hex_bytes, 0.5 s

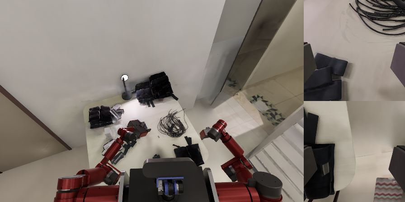R 389 1111 527, -4 98 17, 98 0 20, 77. L -82 1168 651, 58 65 49, 64 0 -76, 76. Camera 1232, -2 78 62, 100 3 0

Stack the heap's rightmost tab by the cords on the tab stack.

80080080080080080000B7B763C8EE8027FE81308A
